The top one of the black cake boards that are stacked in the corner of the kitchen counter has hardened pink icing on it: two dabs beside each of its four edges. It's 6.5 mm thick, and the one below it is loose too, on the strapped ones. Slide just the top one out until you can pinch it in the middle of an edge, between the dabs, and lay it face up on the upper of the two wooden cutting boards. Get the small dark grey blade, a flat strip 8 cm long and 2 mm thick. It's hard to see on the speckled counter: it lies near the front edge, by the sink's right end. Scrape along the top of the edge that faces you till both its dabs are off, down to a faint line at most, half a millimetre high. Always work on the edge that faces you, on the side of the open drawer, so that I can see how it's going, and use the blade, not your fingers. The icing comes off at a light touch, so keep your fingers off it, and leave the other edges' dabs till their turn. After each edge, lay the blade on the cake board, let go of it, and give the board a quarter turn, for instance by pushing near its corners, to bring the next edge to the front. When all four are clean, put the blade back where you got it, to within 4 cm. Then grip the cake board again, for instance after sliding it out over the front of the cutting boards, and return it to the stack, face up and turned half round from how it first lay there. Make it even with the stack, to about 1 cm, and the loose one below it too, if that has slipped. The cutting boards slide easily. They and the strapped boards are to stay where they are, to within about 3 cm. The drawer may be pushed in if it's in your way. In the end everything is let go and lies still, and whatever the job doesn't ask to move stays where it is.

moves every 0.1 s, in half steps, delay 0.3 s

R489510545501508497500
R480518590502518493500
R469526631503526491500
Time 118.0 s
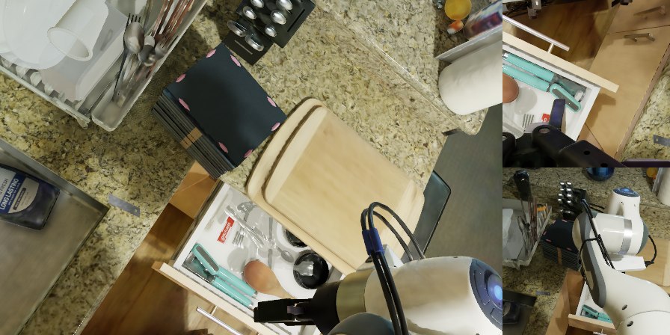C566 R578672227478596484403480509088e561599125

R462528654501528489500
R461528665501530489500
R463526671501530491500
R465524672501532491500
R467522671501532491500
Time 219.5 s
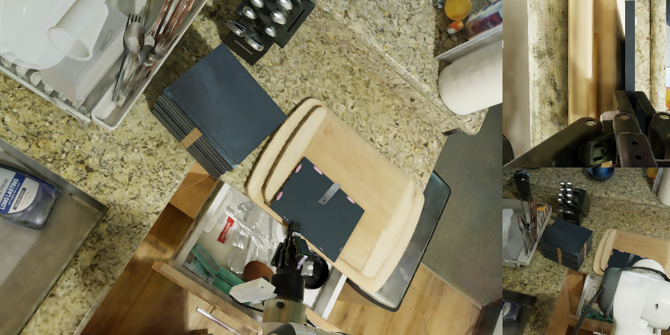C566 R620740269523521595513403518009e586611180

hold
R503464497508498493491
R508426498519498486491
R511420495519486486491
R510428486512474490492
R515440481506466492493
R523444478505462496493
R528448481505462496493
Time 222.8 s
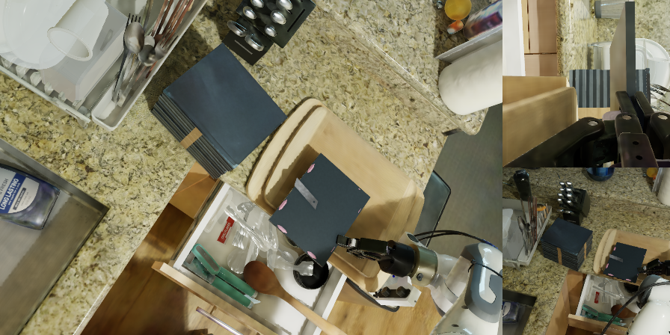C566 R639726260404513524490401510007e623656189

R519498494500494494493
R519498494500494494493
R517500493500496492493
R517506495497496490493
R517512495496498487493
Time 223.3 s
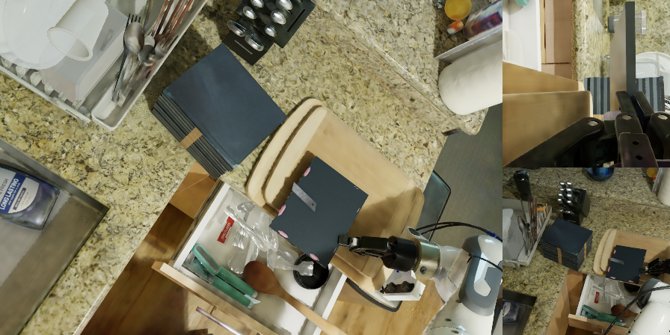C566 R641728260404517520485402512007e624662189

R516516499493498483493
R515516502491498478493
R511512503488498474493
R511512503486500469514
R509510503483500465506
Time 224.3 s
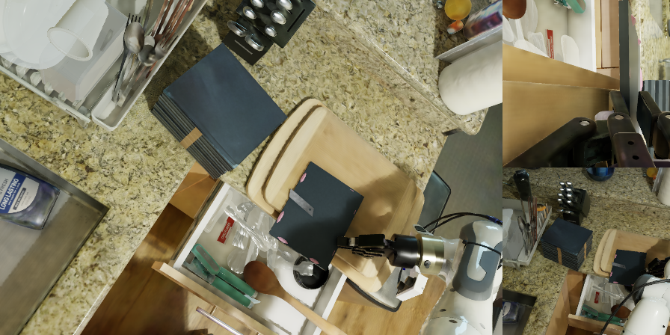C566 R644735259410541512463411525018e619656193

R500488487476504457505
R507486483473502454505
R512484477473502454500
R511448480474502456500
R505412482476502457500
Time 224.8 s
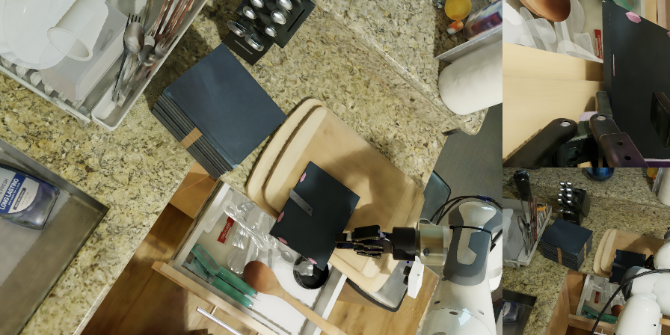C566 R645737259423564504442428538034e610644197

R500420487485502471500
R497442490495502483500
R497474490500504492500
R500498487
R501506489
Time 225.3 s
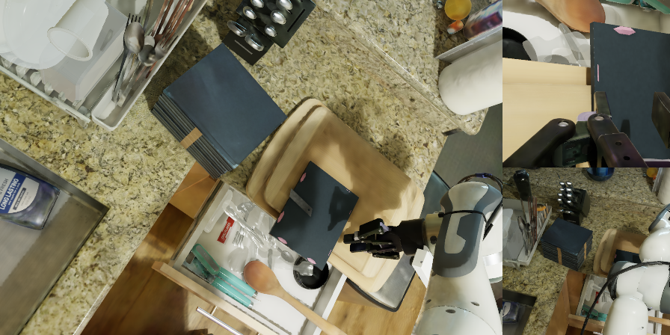C566 R647726258442581491426452547036e599632197

R500504494
R499496496
R498492501
R498490501
R497494503
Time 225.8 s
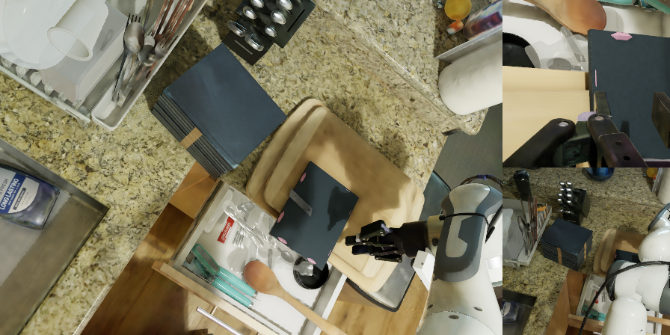C566 R647727256443581492427453549036e597629196

hold
hold
R500504500
hold
hold
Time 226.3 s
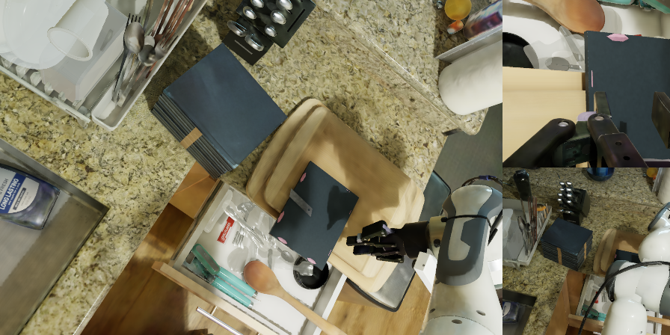C566 R647725256443582493426453549036e596628195

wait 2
R501502504502494499500e500500500
R495504510508482493500e491490497
R484506522519462486500e478474490
R467504535528438477500e460454479
R446496548537416470500e444436467
R428484558543396464500e429422455
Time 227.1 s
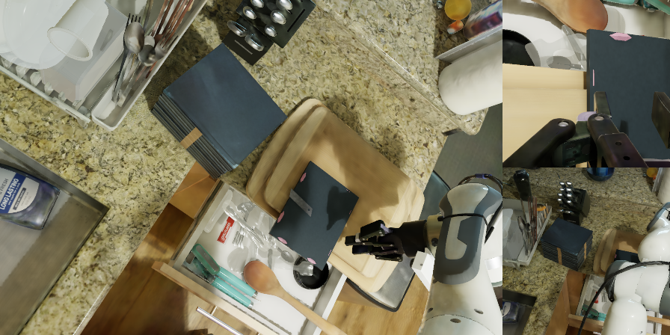C566 R647727257446584491422455542036e594626195

R412470567546382460500e420414445
R400458569546374460500e415414436
R395450566542374460500e420420431
R398450557537382463500e428430430
R412454540528400468500e443444436
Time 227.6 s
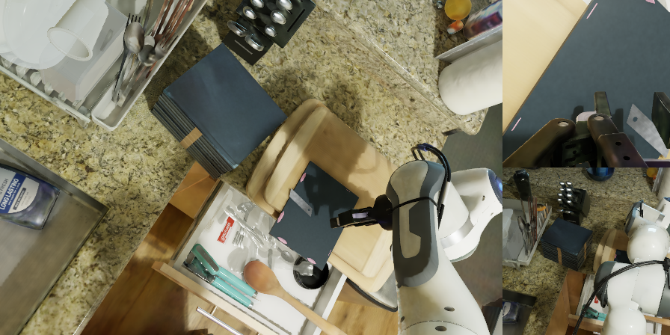C566 R638726270472595488406471484036e587619191

R441468518519428480500e459460450
R472484498509458489500e479476467
R498496488505478496500
R510502486502490499500
R513504488
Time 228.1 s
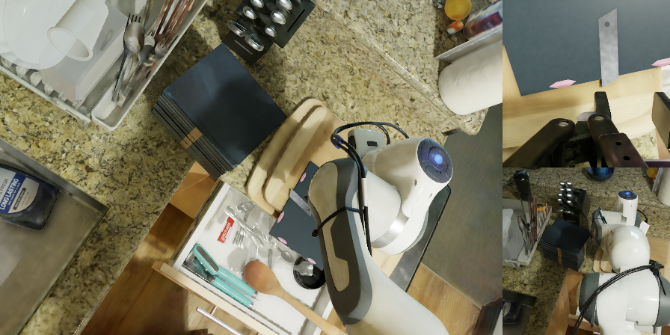C566 R619717284499600500434499425036e575608182

R512504490
R510502491
R508500491
R505500494
hold
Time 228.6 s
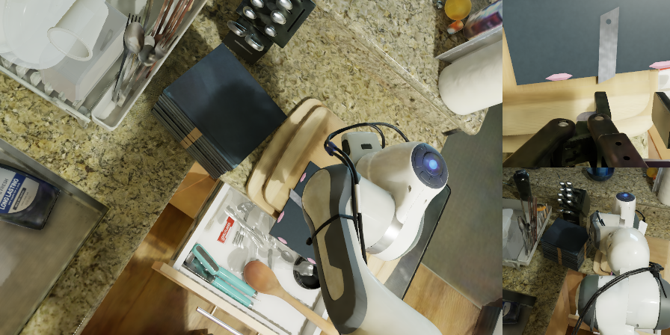C566 R620717283500600500437500422036e574607181

hold
R496500501
R497500503
R497500503
hold
R506528500
R514558498
R520580496500502500500
R518574498
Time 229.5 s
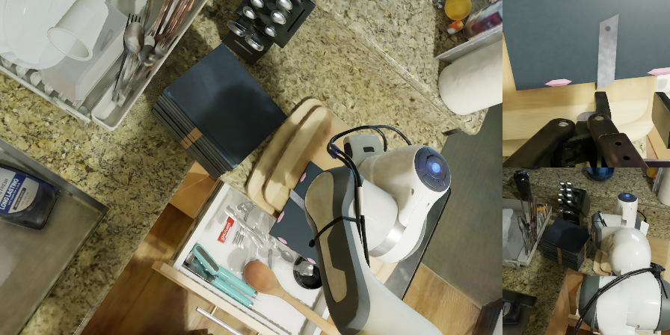C566 R621717282500600500438500422036e575607180

R520570502
R518560505
R518554505
R516550505
R514538506
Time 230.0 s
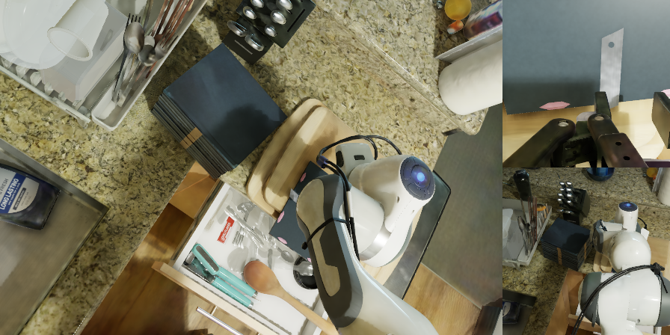C566 R622728280500600501437501422036e576609183

R512534505
R510528505
R508528506
R508528506
R508530504
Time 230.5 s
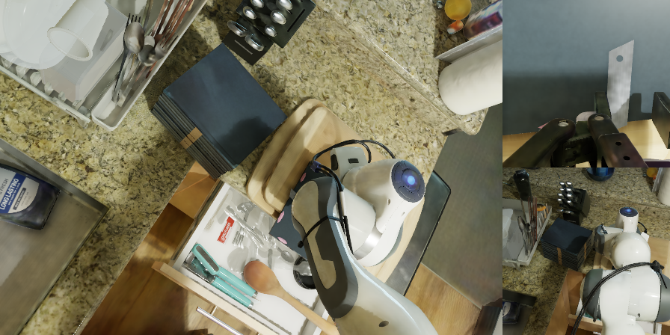C566 R624734280500600501437501422036e578611186

R508530504
R508526504
R508520504
R508514506
R508510506
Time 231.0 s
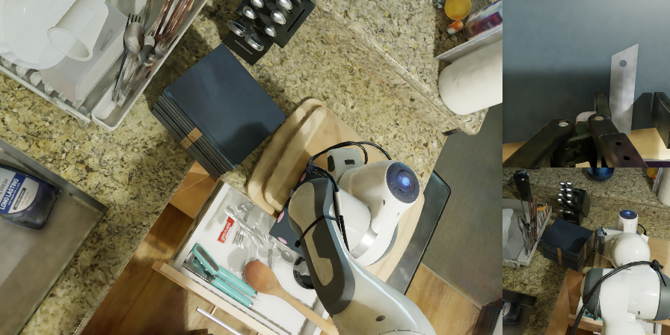C566 R624738280500600501437501422036e579612187

R508510504
R506510506
R504508507
R502504508
R500500508
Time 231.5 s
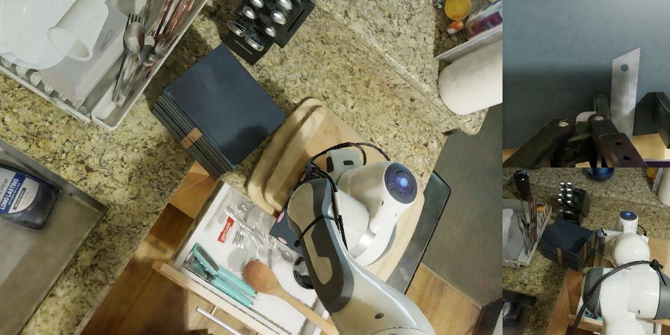C566 R624739280500600501437500422036e579613188

R500498508
R499496504
hold
hold
hold
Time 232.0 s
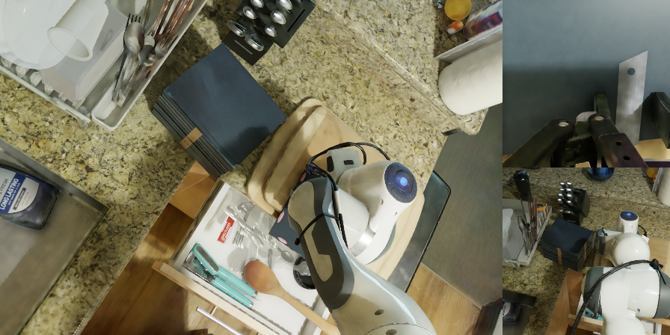C566 R625740281500600501437501422036e580614189

R497500497
R499500496
R499500496
R499500496
R499500496
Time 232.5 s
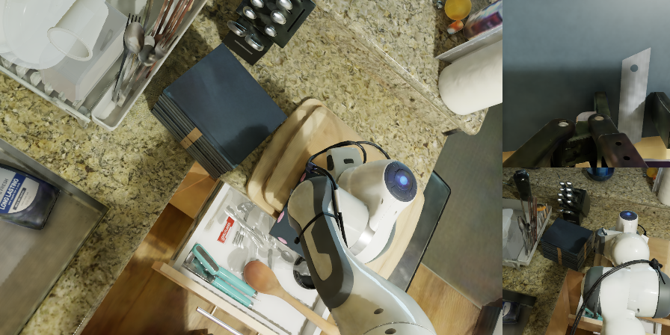C566 R625740281500600501437501422036e580614189

hold
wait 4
R500498500500502500464
R500498500500502500464
R500498500500502500468
R500498500500502500478
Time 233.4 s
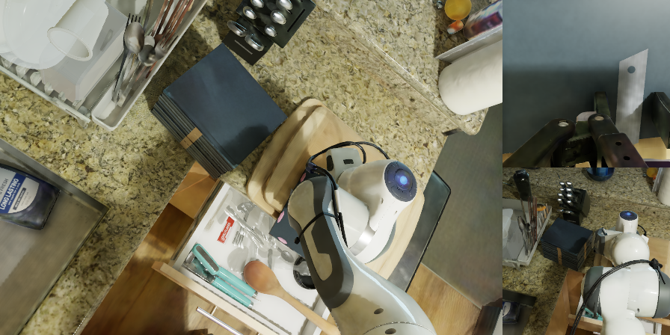C566 R625740281500600501437500422034e580614189

R500498500500502500484
R500498500500502500484
R500500500500502500484
hold
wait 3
R501474491500506500490
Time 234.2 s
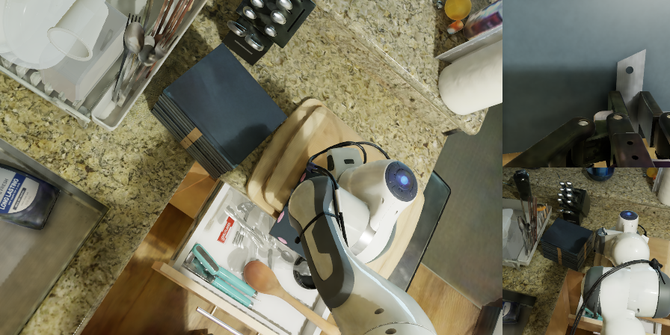C566 R625740281500600501437500422016e580614189

R503448482500512500490
R505450469502528499490
R505458456502540499490
R503478442502548499490
R500496431503552501490
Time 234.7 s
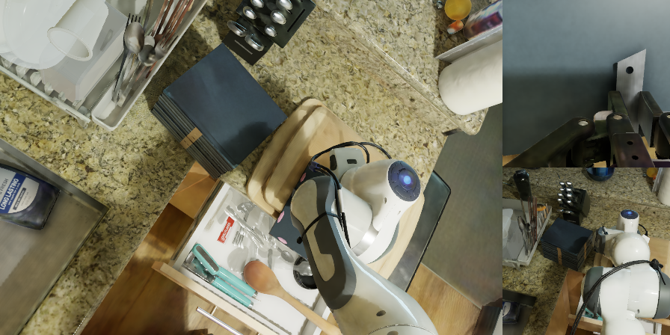C566 R626737280499600500433500425016e579613188

R496502428503554501490
R499504429504554499490
R500502433506554498490
R498502434507554496490
R499502435507554496490
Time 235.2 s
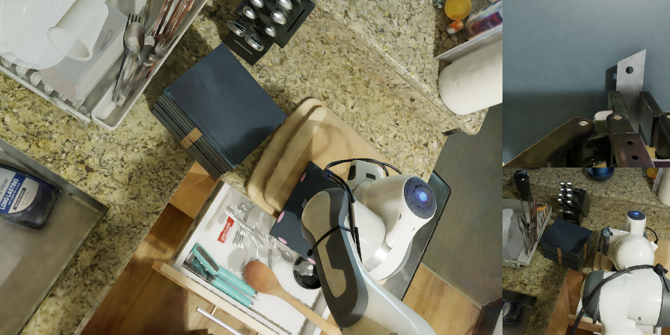C566 R628734272498600500414499449016e577609183

R498502434507554496490
R499502435508554498490
R501500435508554498490
R501500435508554498490
R501500435507554496490
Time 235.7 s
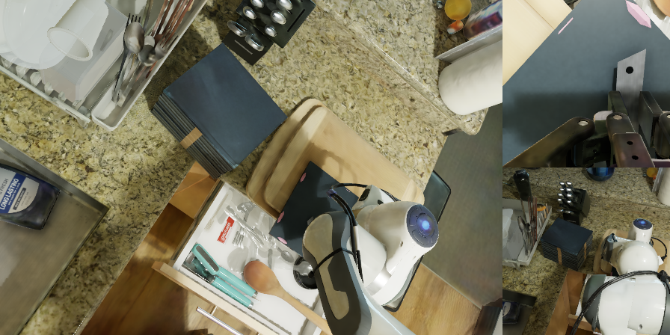C566 R630735262499600500402499482016e576606177

R499502435507554496490
R497502436507554496490
R499502435507554496490
R499500435507554496490
R498504440507548496490
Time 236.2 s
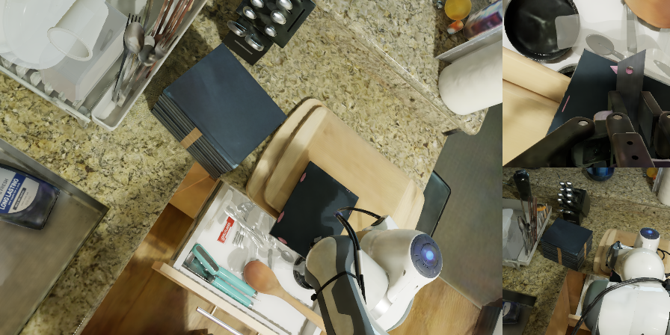C566 R632736251500600502402500517016e574603172

R496506447507544496490
R489514466505528494490
R484520482505516494490
R487516491505506494490
R483512499505500494490
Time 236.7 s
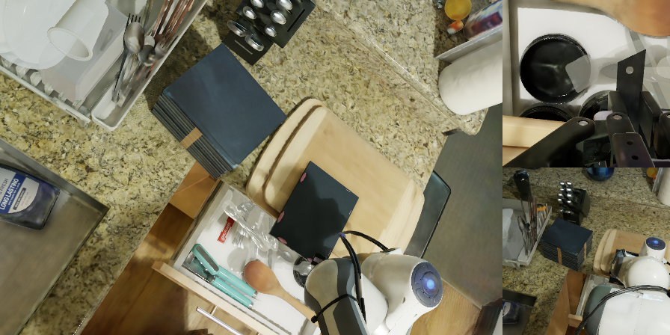C566 R633738242501600503412499548016e573602167

R482510503503498495490
R485508505
R483508507
R483508507
R487508506
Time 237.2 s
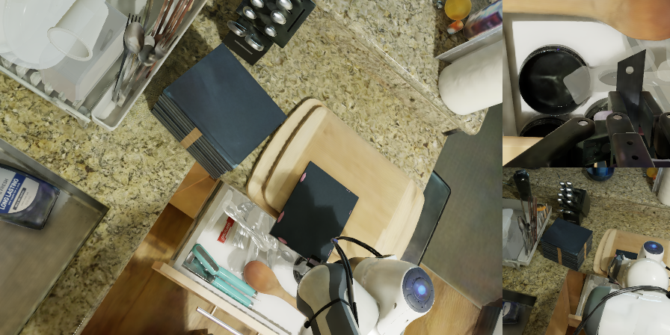C566 R630739241501600503415499553017e573601167

R487508506
R485508507503498495490
R489508504503498495490
R492508502503498495490
R496508499503498495490
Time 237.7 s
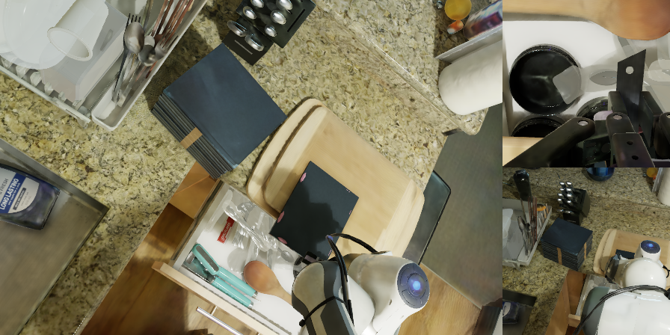C566 R628740243501600503415499553016e572601167

R497508499503498495490
R497508497503498495490
R497508497503498495490
R497508497
R499504496
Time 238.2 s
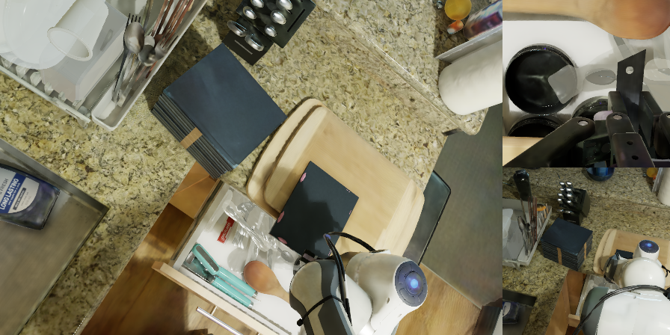C566 R627740243501600504415499553017e572601167

hold
hold
R501498496
R501498496
R501498496
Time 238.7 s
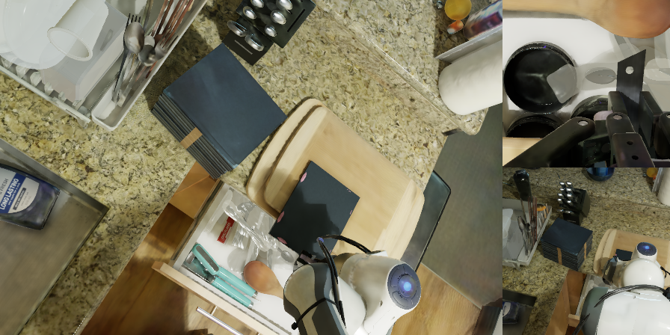C566 R627741243503600505415500552017e572601167

R501498496
R501498496
hold
hold
hold
R497496503
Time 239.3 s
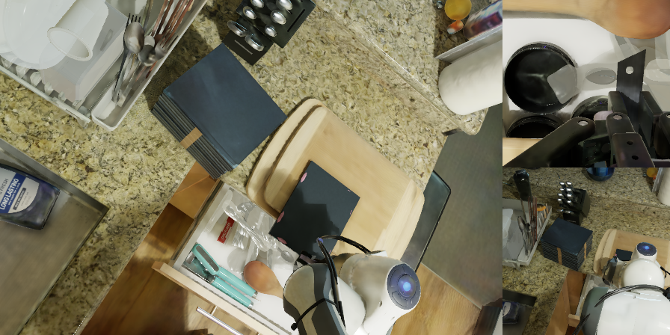C566 R627741243503600505415500552017e572601167

R493492504
R483488512
R472482519
R451484532
R438486538
R445490532
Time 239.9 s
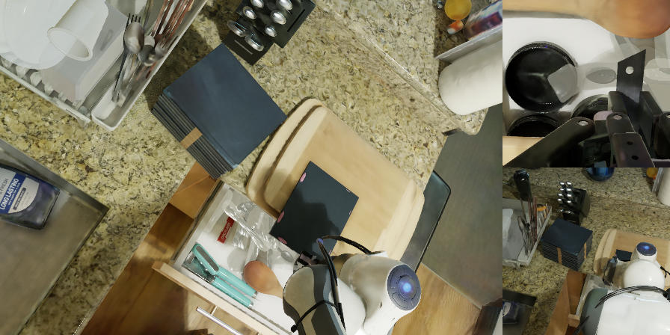C566 R626740244504600505415501552017e572601166

R448496529
R455502524
R467502516
R469504516
R471508515
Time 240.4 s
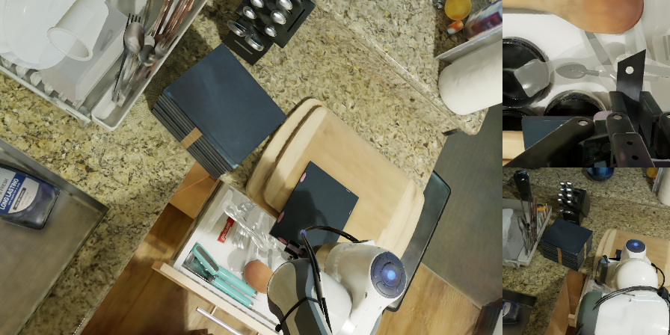C566 R618739249504600506415500552017e570601166

R477506513
R478508515
R479508515
R481508514
R482510516
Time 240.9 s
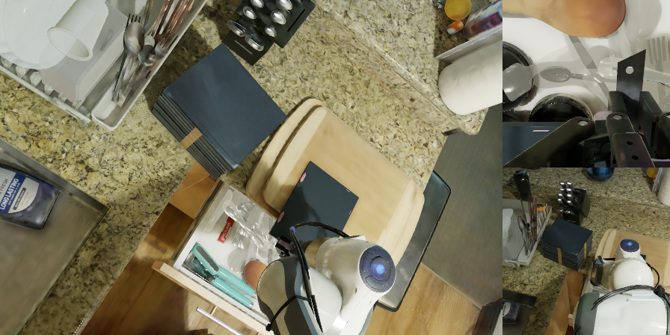C566 R614739251504600506415500552017e569601167

R480510517
R479510519
R479510519
R484508517
R490508514
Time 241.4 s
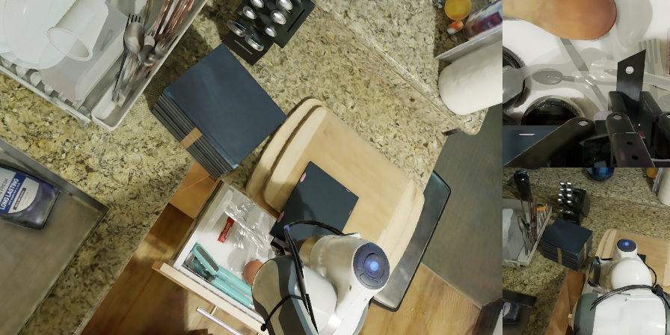C566 R611739252503600505415500552017e568601167

R493508513
R495508512
R495508512
R495508512
R497508511
R502504512
R505502511
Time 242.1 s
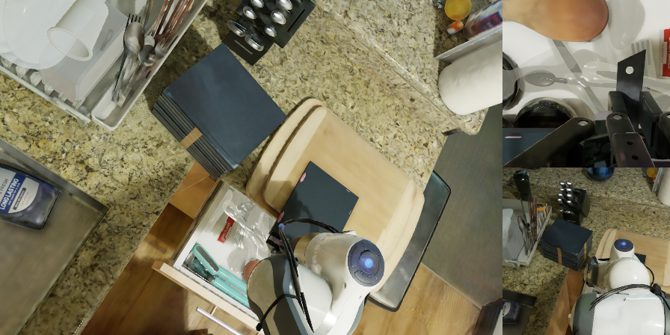C566 R609740253503600505415500552017e568601167

R507500508
R506500505
R503500503
hold
hold
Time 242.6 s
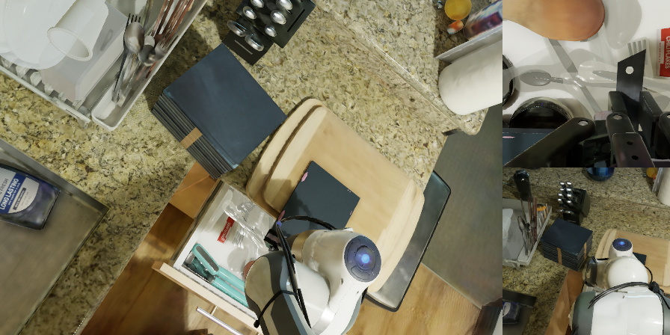C566 R608740254503600505415500552017e568601169

hold
R494496500
R489492504
R481478508
R476462510
R505442524497506503490
R538426534495514504490
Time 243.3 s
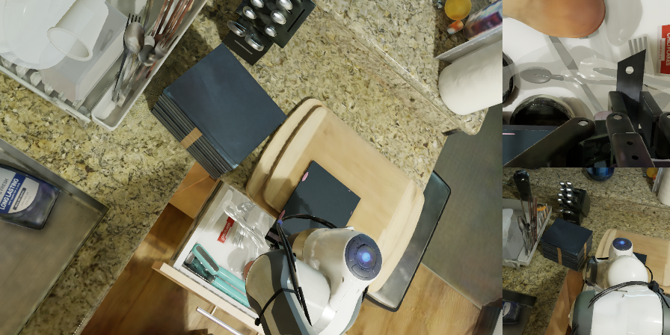C566 R609740255504600505415500552017e568601169

R565420541493518504490
R580424542491520505490
R569446535492518507490
R555466529494514506490
R529486518495510506490
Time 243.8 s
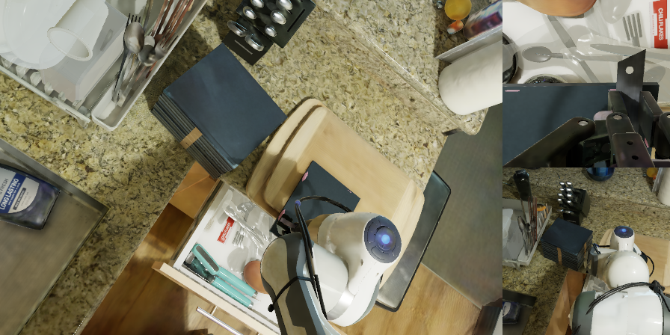C566 R613731261503600504418500557017e568601169

R509498510495506506490
R497500503497504505490
R494498500497502505490
R491496499
R491494499
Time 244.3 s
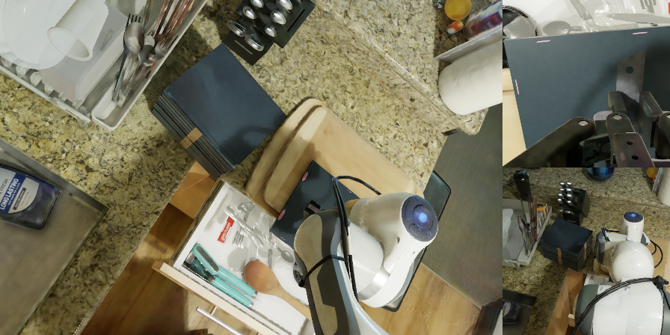C566 R622725265503600501422502563017e571603172

R491496499
R494496500
hold
hold
hold
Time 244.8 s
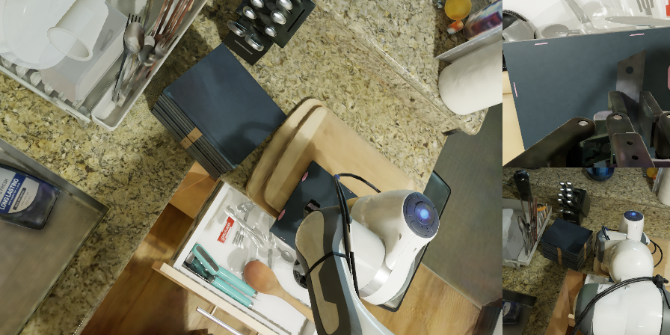C566 R621725266501600500423501564017e571603173

hold
R532514530
R563528562502502499490
R594544592
R612558610498502501490
